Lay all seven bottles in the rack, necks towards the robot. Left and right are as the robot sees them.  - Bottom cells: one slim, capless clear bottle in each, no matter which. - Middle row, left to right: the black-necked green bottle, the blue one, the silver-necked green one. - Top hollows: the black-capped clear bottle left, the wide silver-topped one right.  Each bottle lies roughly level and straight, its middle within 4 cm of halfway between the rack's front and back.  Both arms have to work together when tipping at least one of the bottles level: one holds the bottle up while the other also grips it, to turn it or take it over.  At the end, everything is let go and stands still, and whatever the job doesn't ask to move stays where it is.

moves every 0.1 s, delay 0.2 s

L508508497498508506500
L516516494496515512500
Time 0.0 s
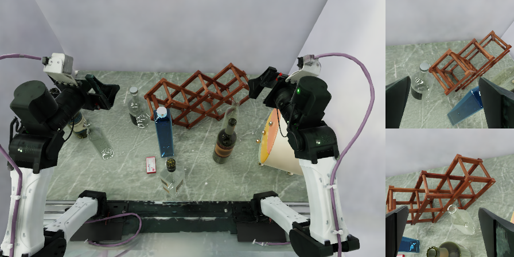C558 R560629373490519598594532504087 L442625365535506593591475467087

L521523493494521516500
L523525493494524518500
L523523492495526518500
L523520490496527518500
L523520489497528517500
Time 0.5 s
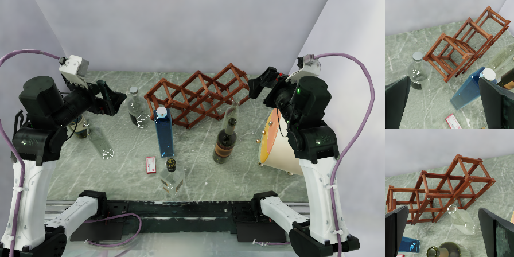C558 R560629373490519598594532504087 L448635366550522584586484452087

L523520488498528517500
L521520487498529516500
L521521487498529516500
L520522488498530515500
L520523487498530515500
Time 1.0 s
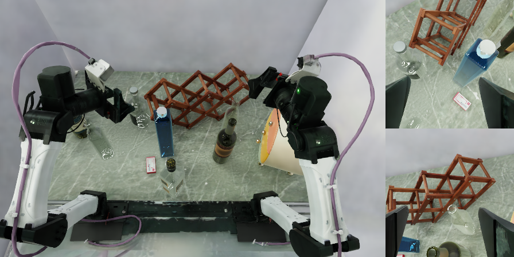C558 R560629373490519598594532504087 L454645365565540564572494431087

L519523487498530514500
L518523487498530513500
L517524488497530512500
L516525488497530512500
L517524494497527511500
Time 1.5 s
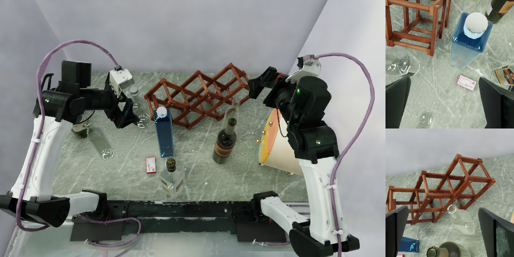C558 R560629373490519598594532504087 L459657365572557540548500412087

L516523499498524510500
L519522497498520507500
L521523494497517505500
L516514492498512503500
L509508492498508502500
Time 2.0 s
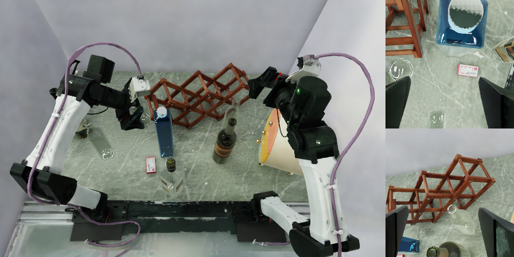C558 R560629373490519598594532504087 L465668366572568517524499403087

L503505495498504501500
L501504495498503501500
L501503495
L501503495
L501502495
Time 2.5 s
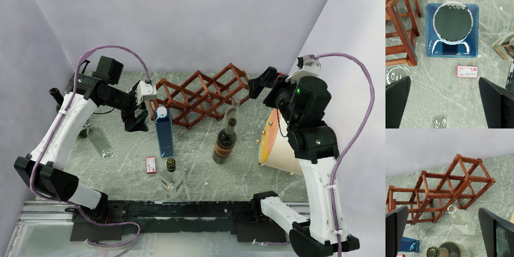C558 R560629373490519598594532504087 L467669365572568513519499402087

L501501496
L501500497
L501499499
L501498500
L501498500
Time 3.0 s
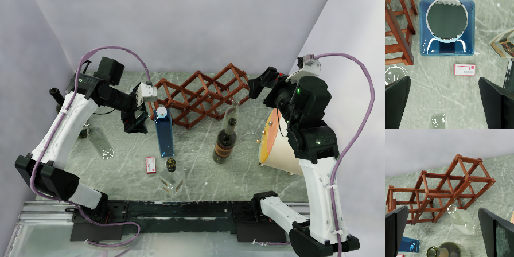C558 R560629373490519598594532504087 L467670364571570511518498402087

L501498500
L501498500
L501498500
L501498500
L501498500
L501498500
L501498500
L501498500
L501498500
L501498501
L501498501
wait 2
L509504507503498499500
L518510513505496499500
L525519512504496499500
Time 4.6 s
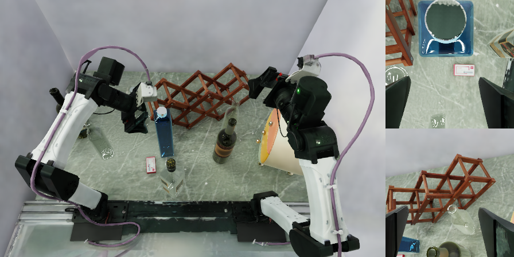C558 R560629373490519598594532504087 L469670364572569511517498401087

L525526510502495500500
L521526508502495501500
L518524508502494502500
L515521508502495502500
L513519507502495502500
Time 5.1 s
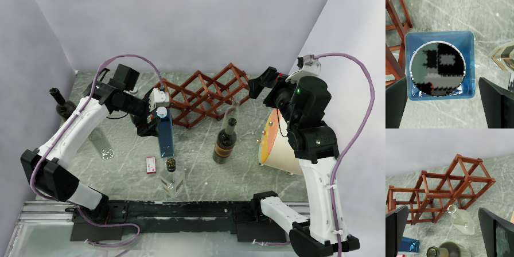C558 R560629373490519598594533504087 L479678364573568509515497401087

L509517506501495502500
L506517504500496502500
L502514504500496503500
L498513504499496503500
L497512503499496504500
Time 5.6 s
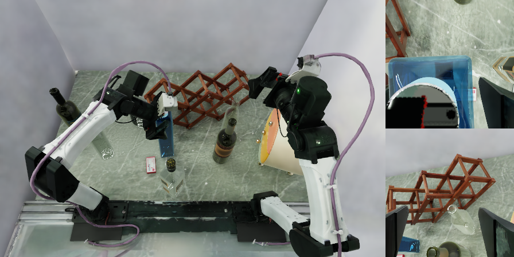C558 R560629373490519598594533504087 L484681364574567510514499401087

L496512503499496504500
L496513503499496504500
L496512503499496504500
L496511503499496503460
L497508502499497502460
L498505501500499501460
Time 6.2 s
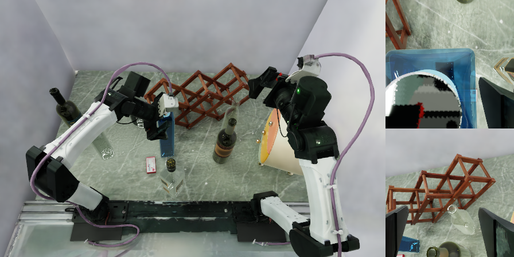C558 R560629373490519598594533504087 L483683365572568511517498401077

L498504499499500501460
L498503498499500501460
L498503498499500501460
L498503498
L498504498
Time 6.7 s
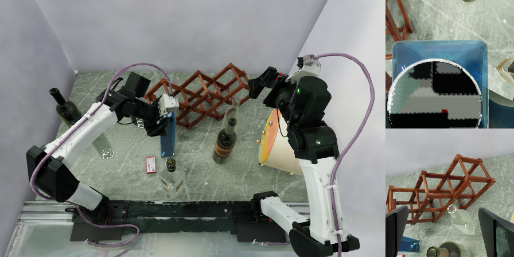C558 R560629373490519598594533504087 L483684365572568512518499402058

L498503498
L498503498
L498503499
L498503498
L498503498
L498503498
L510474501505503493490
L521444503510505485490
L521427499510503484490
L520410495511501483490
L507399491514498482490
L493399486515496483490
L471413485514494487490
L454422485513492490490
L444429493514490491490
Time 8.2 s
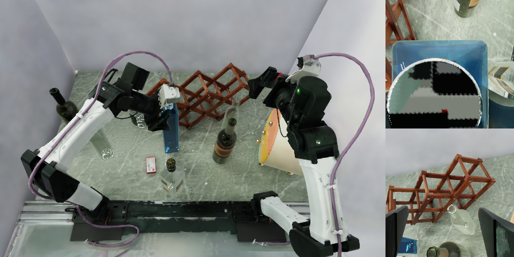C558 R560629373490519598594533504087 L483666361575565517523499403058

L443435501516489491490
L451448517519490492490
L458458531522492492490
L462471539522493492490
L463482543521493493490
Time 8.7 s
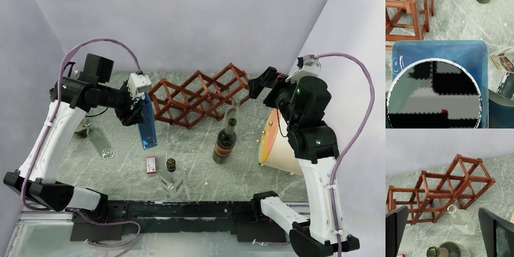C558 R560629373490519598594533504087 L461660366567566533544500410058

L473496536518496493490
L482502528515499494490
L495499518514502494490
L503492511514504493490
L506481509515505494490
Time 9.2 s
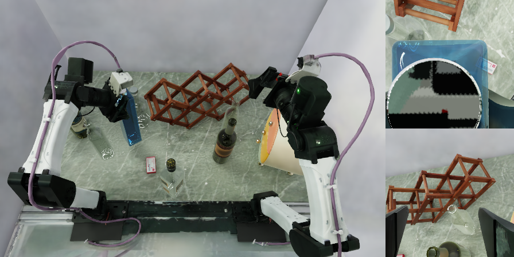C558 R560629373490519598594533504087 L446674374560570540558498418058

L505474508515504494490
L505464509517504494490
L505462510518504494490
L505462510518504494490
L505462510518504494490
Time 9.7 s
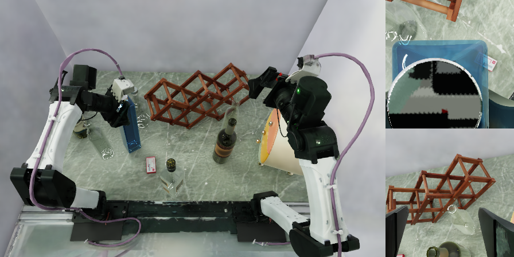C558 R560629373490519598594533504087 L446679373559571537558495418058

L505462510518504494490
L505462510518504494490
L501475503511502497490
L498491496502501500490
L499497495
L500501496497500500490
L500500498
hold
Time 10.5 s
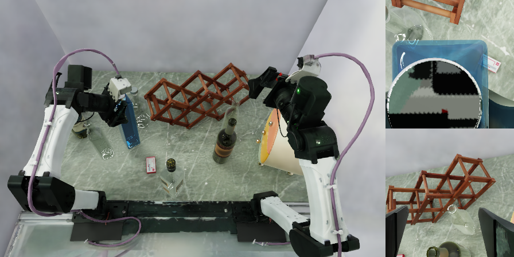C558 R560629373490519598594533504087 L445676373560569541557499418058

hold
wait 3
L500498501
L500499502
L500500502
L500501502
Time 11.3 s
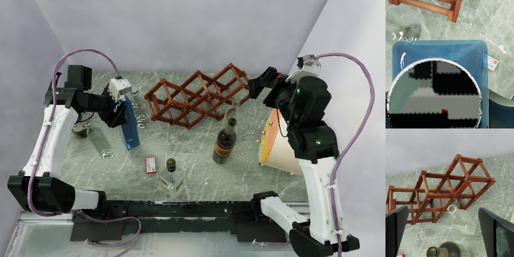C558 R560629373490519598594533504087 L445675372560569541557499418058

L500502501
hold
hold
hold
hold
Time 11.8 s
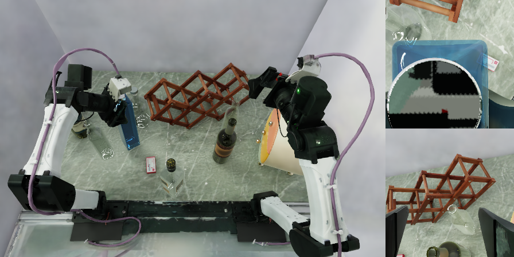C558 R560629373490519598594533504087 L445676373560569541558498418058

L501506500
L501511500
L501517500
L501523500
L496535491494499503490
L491542483489497505490
L491533484491497505490
L491524487494498505490
L492523489493498505490
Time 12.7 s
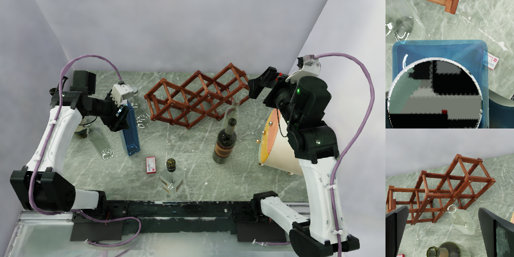C558 R560629373490519598594533504087 L445683371560571537558495418058

L492523490492498505490
L492523490492498505490
L492523490492498505490
L497513498498499502490
L501502507504501499490
L501502508504501499529
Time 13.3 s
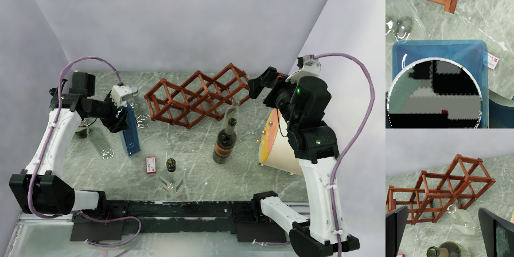C558 R560629373490519598594533504087 L445684371560571538558496418058

L501503507503501500529
L502503506503501500528
L502506500
L502507497
L502508495497501500500
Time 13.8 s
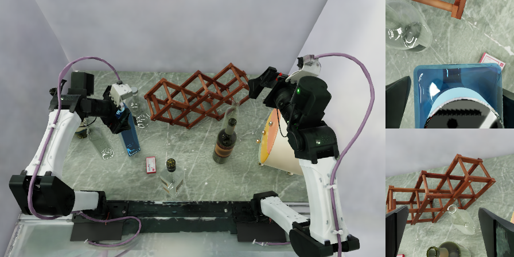C558 R560629373490519598594533504087 L444682374560568543558500419086

L502507495497501500500
L496497482495504500500
L491486470494506499500
L484476463494505499500
L480465461495503498500
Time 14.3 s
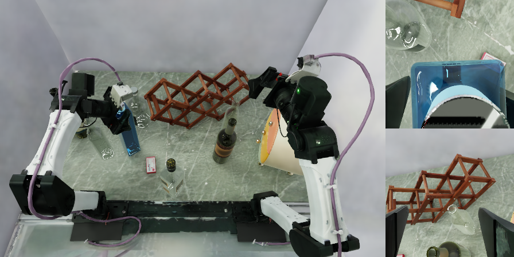C558 R560629373490519598594533504087 L442683371560570539557497418086

L484456461497501498500
L488451461498499499500
L504453456499499500500
L517457451500498500500
L533472449500500499500
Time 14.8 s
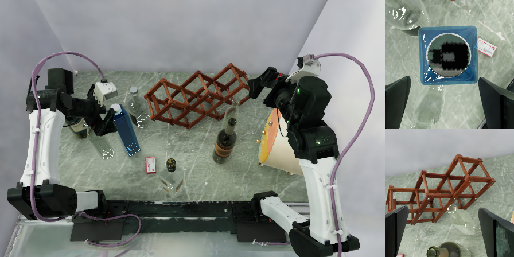C558 R560629373490519598594533504087 L436667362559568543558501419086

L541483451499501498500
L548493456498503497474
L550501463497503496474
L554504468498505494480
L556503471499504492500
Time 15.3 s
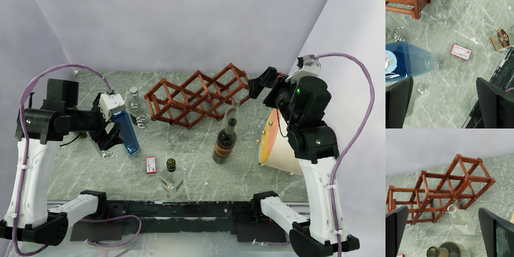C558 R560629373490519598594533504087 L453660343566565538546504411062

L556504467500507491500
L557504463500509491500
L547510469499508494500
L539516477498505498500
L523511494
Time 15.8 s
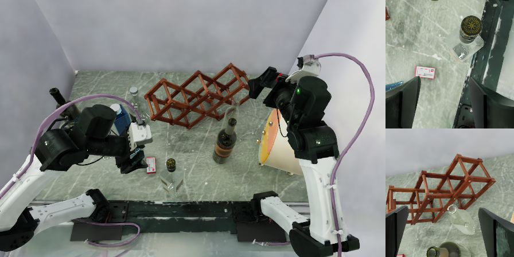C558 R560629373490519598594533504087 L475665322578560516520501402061

L513505504499495499500
L507498509500493498500
L505497508500494498500
L503499507500495499500
L503499506500495500500
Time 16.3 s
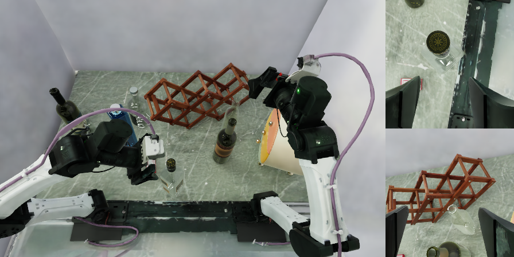C558 R560629373490519598594533504087 L480668319579560514518499402061

L502500506500496500500
L502500504
L501500502
hold
hold
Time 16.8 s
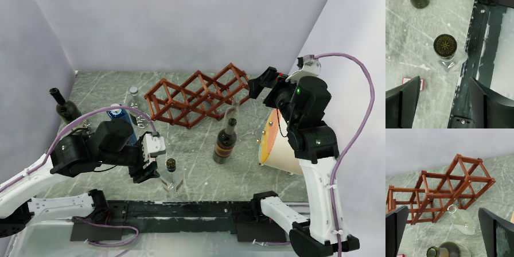C558 R560629373490519598594533504087 L481668321578560517522499403061

hold
L511503503501500498500
L522507507501499497500
L529514508
L530518507
L526516505501500499500
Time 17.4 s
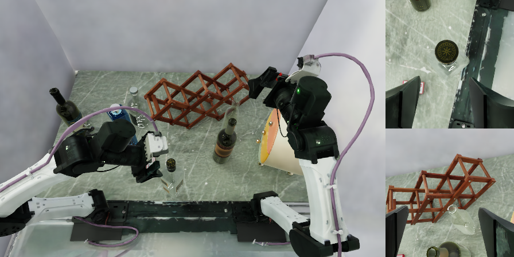C558 R560629373490519598594533504087 L485670322579559518523499403061

L521512503
L516507502501500499500
L512508502
L507505501
L504504500
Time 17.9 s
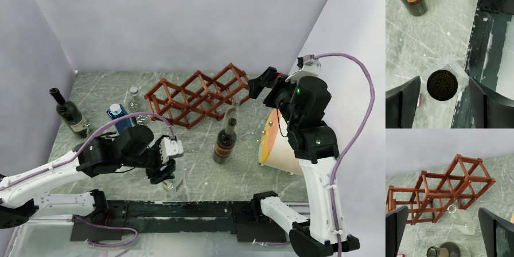C558 R560629373490519598594533504087 L492676323578560517522499402061

L502501499
hold
hold
L500502499
L500502499499501501460
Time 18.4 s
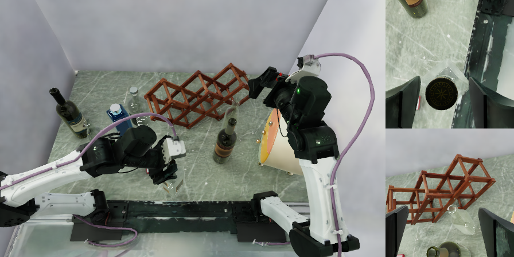C558 R560629373490519598594533504087 L493677323578560518522499403061

L500502499499501501460
L500501500500501501460
L499501500500501501473
L499501500500501501473
L499500500500501501473
